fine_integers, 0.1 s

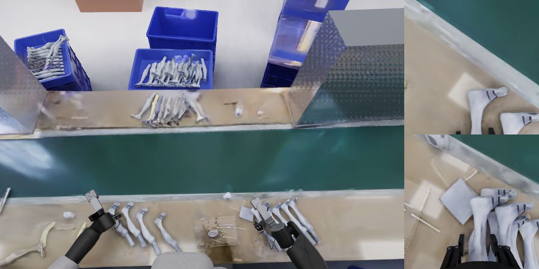R 287 -325 67, 35 7 -93, 43 -90 10, 40. L 314 393 33, 17 13 -98, 60 -80 0, 45. Camera 78 -29 1309, 49 -2 -87, -3 -100 1
28744,-32465,6693,29924,7134,5652,3985,31397,39300,3250,-29012,-9689,-3082,4453

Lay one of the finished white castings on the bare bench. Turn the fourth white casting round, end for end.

29210,-32550,5604,29881,7164,5600,3894,31598,39285,1994,-29037,-9720,-3068,4376
